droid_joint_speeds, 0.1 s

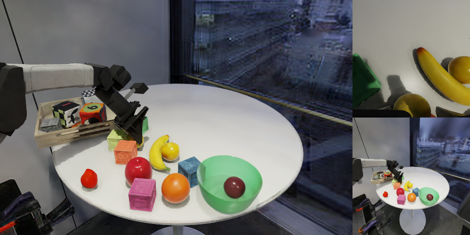R joints 15 140 128 -53 30 17, 531 62 31, 46 -40 -79, -25 -92 32, 74. Camera 182 -478 455, 62 62 -48, 70 -71 0

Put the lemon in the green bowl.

[0.00, 0.00, -0.01, 0.02, 0.00, 0.00, 0.00]
